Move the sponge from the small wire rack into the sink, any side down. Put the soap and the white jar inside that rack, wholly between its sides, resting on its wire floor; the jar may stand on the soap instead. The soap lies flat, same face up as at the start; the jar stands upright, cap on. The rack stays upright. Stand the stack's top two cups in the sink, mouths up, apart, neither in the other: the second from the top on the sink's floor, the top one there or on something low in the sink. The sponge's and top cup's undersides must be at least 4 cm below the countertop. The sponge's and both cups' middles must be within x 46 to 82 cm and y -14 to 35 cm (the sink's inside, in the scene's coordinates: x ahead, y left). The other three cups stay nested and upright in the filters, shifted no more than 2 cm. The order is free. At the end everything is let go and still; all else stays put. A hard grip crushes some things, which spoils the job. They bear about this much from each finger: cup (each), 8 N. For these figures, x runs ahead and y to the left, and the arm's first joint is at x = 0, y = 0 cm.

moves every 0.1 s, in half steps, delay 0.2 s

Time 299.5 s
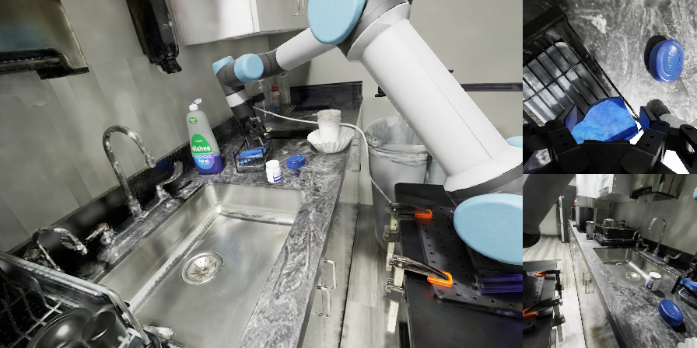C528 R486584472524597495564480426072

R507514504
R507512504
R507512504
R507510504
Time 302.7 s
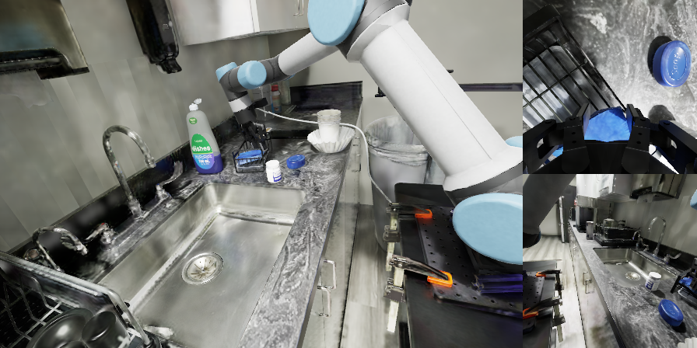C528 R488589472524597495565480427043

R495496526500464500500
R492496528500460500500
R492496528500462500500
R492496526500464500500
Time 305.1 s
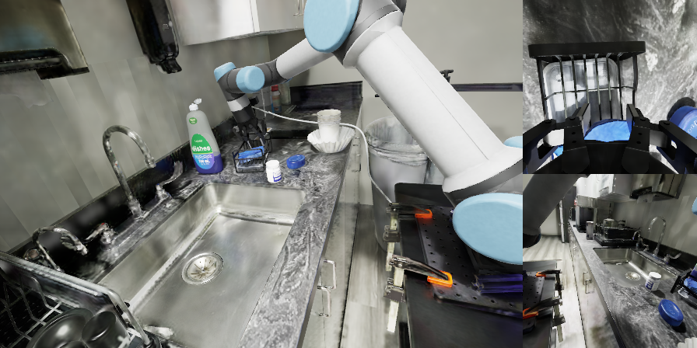C528 R485589483523597509594480474043

R494498503500492500500
R494498500
R494498500
R496498499
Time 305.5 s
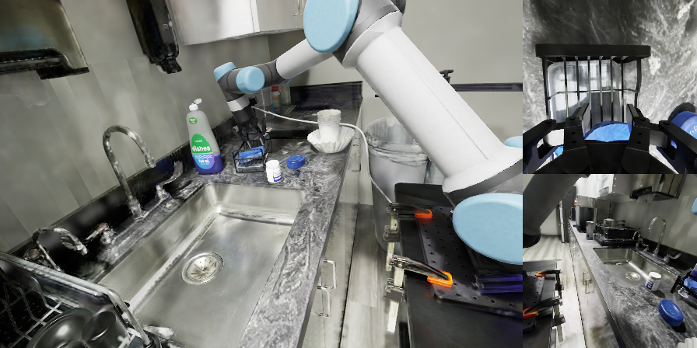C528 R485589484522597510595480478043

R496498499
R496498499
hold
hold
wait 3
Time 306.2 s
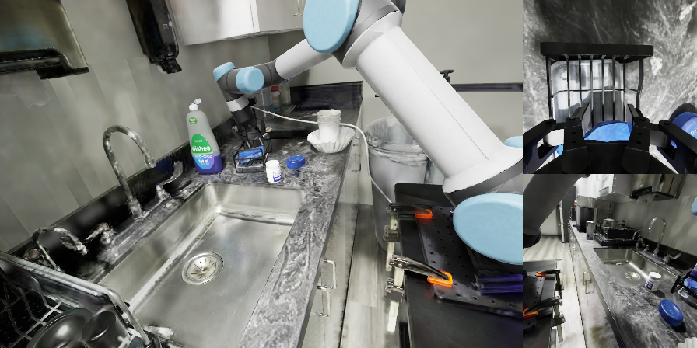C528 R484588484522597510596481479043

hold
R501488504500502500513
R503476506500500500513
R503472506500500500513
R503464506500500500535
R504458504500500500527
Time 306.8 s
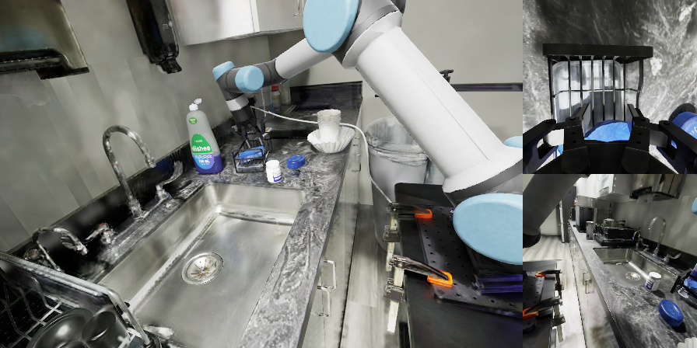C528 R484587484522597510596481478051

R504450504500502500522
R504450504500502500522
R504460504500502500513
R506470503
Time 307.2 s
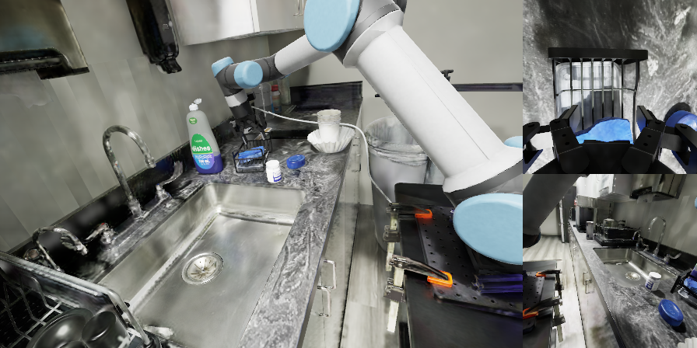C528 R484583484522597510596480479078

R506480503
R506486503
R506488503
R506490503
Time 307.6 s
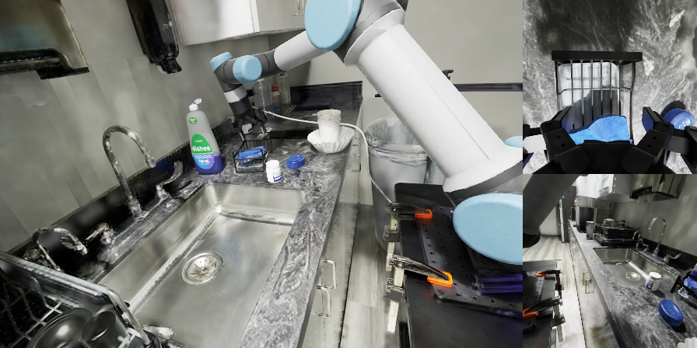C528 R484581484522597510596480478079

R506492503
R503494503
hold
hold
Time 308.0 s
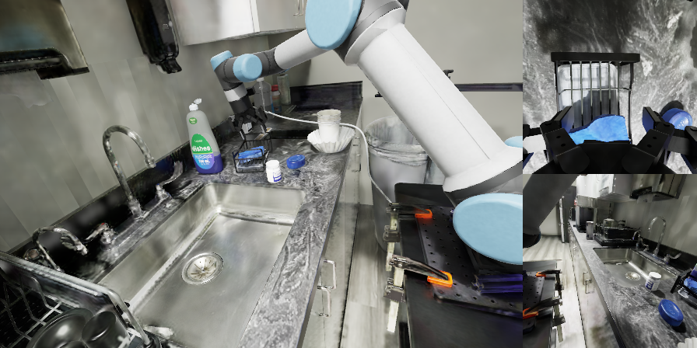C528 R484579484522597510596480478079

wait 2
R499502499
R500504497500508503500
R501506493499520504500
R503508489497534509500
R504510484496548510500
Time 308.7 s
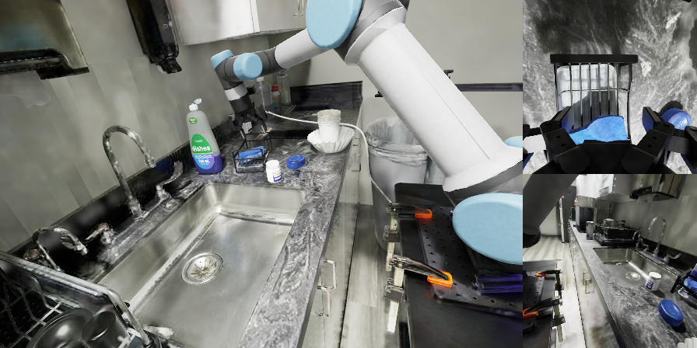C528 R484579484522597509595481476079

R505512480494562511500
R505512477492572511500
R507512476490582513500
R507510473489588511500
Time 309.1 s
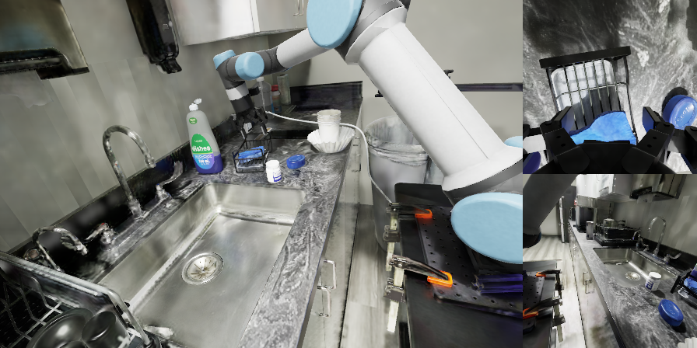C528 R485580483519598504589484457079

R505508472487594510500
R505506472486596509500
R505504472484596504500
R504502473483594503500
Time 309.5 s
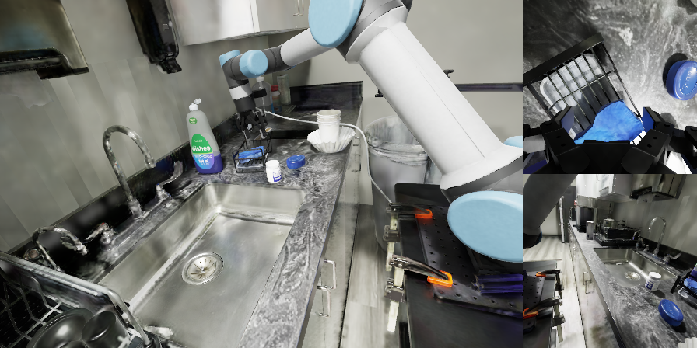C528 R485581480514599493568486428079

R503500475483588500500
R501498476484580499500
R500498480487570499500
R501498484487558499500
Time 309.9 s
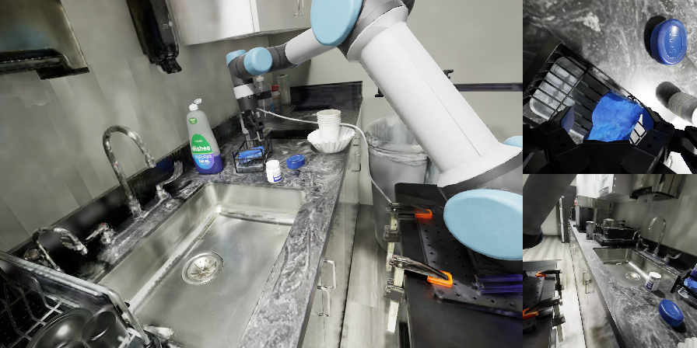C528 R486582477508598482536481409079

R500498489492542500500
R500498492494528500500
R500500494497516500500
R501500496497508500500
